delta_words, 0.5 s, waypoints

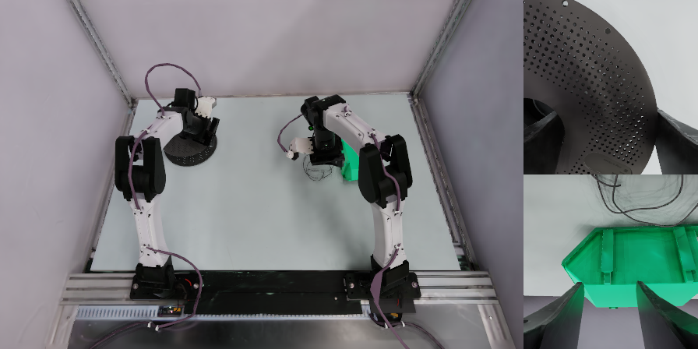R 207 863 563, 16 99 0, -6 1 100, 49. L -248 908 687, 21 86 47, 91 1 -42, 77. Camera 965, -3 86 51, 100 4 0

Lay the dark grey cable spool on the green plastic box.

R left 46 up 28 away 13 tipaway 15 cw 14 tipleft 16 open 11 L right 52 up 83 tipnear 3 ccw 12 tipright 22 close 41
